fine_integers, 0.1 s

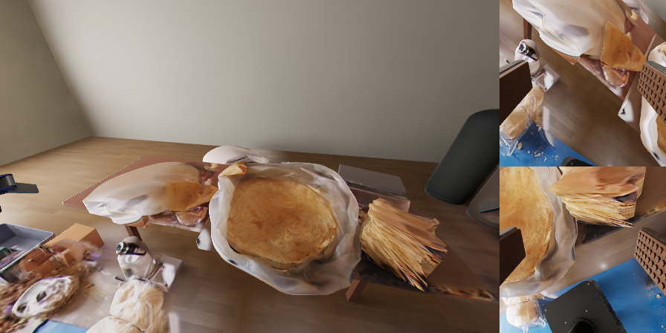R 246 -510 407, 57 -2 -82, -51 -79 -33, 75. L 322 531 399, 77 1 -64, 33 -86 39, 75. Base. Head 0 28. Camera 10 0 660, 87 -1 -49, -1 -100 1
24602,-51027,40650,-26920,9223,-8521,7540,32201,53100,39851,25581,7183,12085,7540,0,0,0,0,4915

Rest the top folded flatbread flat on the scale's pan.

24610,-51026,40676,-26918,9218,-8536,7540,32196,53095,39829,25589,7165,12080,7540,986,64,47,0,4915
